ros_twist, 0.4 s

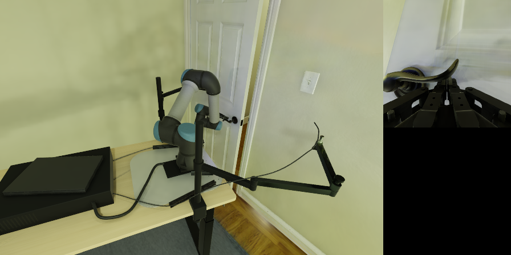R 495 -468 -31, 0 -90 -44, 99 6 -13, 1. Camera -810 220 752, 82 -24 -52, -28 -96 0

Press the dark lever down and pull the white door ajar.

twist: {linear: {x: -0.009, y: 0.049, z: 0.019}, angular: {x: 0.04, y: -0.19, z: -0.07}}
gripper: {position: 0.000}
